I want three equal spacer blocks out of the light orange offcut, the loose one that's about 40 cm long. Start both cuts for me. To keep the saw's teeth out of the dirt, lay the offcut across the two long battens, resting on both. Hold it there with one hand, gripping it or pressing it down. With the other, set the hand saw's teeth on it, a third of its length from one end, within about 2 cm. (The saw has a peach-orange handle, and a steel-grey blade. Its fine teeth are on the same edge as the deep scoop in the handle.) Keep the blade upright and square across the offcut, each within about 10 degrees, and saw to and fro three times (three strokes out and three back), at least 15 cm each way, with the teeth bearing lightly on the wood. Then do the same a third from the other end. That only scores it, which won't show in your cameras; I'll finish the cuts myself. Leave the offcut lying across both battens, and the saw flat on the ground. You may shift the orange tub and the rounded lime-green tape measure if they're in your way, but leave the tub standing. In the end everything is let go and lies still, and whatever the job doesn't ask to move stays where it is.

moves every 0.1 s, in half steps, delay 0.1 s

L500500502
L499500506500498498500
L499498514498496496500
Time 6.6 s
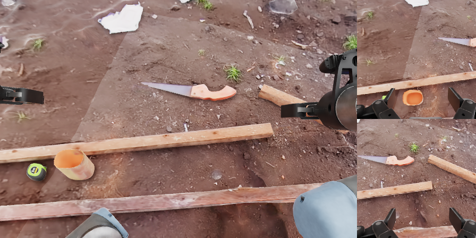C561 R579621320502588547600499497088 L412619329503588547600498496088

L498496524497492492500
L498494534495488490500
L499494546493484487500
L500496558492482485500
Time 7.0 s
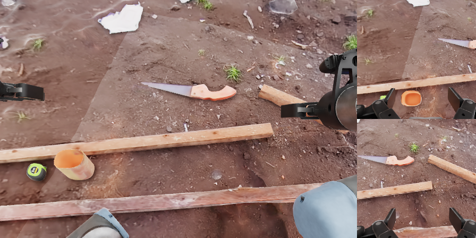C561 R579621320502588547600499497088 L412619332505589546600495500088

L501498572490478483500
L505502586488474481500
L510506597486472479500
L516512611484468478500
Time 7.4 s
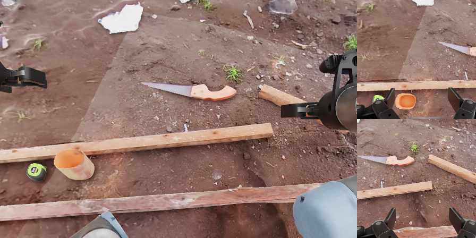C561 R579621320502588547600499497088 L412619341507590543599487510088

L525520622484466478500
L534528633482464478500
L545536644482462478500
L558548653480460478500
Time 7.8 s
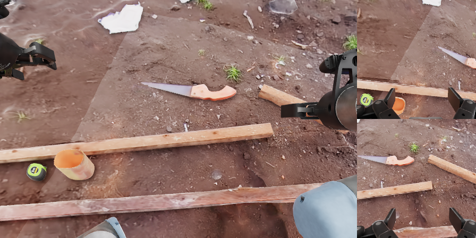C561 R579621320502588547600499497088 L415621355510592537595479525088

L571560660478456480500
L587572664478454480500
L604584668476454482500
L620598669476452484500
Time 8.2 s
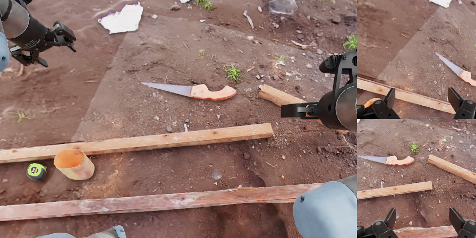C561 R579621320502588547600499497088 L422627372512594532588475541088

L638610665476452486500
L653624659477452488500
L668636651477450490500
L634608613483462494500
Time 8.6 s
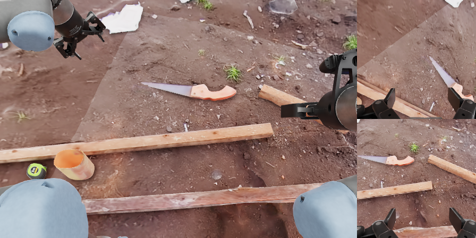C561 R579621320502588547600499497088 L440642394513596524574475563088

L643614604483462496500
L655624597485462495500
L677642594484458498500
L696658590484456498500
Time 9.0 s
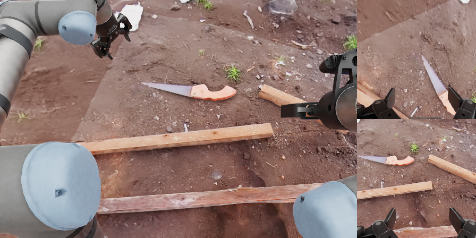C561 R579621320502588547600499497088 L455654406512597519563478574088

L656626566488466499500
L661632556488466499500
L666638545490466501500
L681652538488464501500
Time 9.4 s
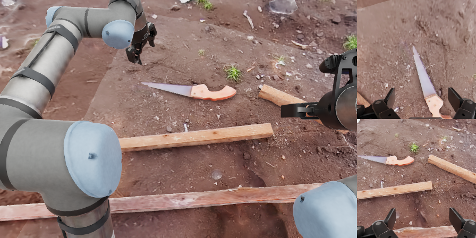C561 R579621320502588547600499497088 L476671415510598515550482584088

L690662529490462503500
L693666518490462503500
L686662507492464503500
L675656498492466503500
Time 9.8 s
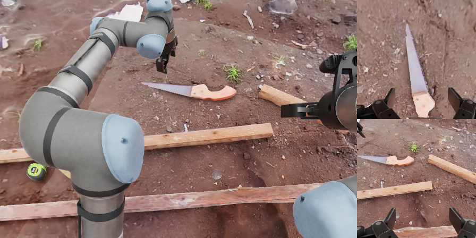C561 R579621320502588547600499497088 L501692419506599511535487593088

L660644491494470503500
L643632485494474505500
L625616483496476504500
L605598481496480504500
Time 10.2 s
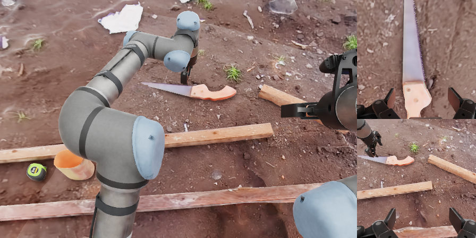C561 R579621320502588547600499497088 L520709418504599509523490597088

L583578483498484502500
L559558486498490502500
L537538492500494500500
L522522496
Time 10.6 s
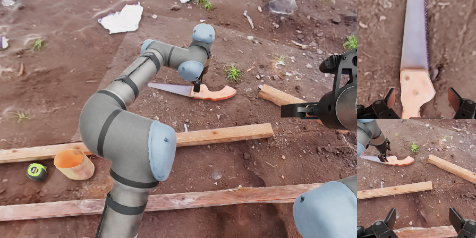C561 R579621320502588547600499497088 L528717416502600509518491598088

L512512499
L506506499
L504504500
hold
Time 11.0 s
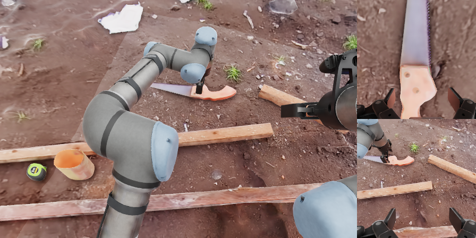C561 R579621320502588547600499497088 L530719416502600509517491598088

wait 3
R500500504
R503500514498496496500
R507502529495492492500
R511502551491486487500
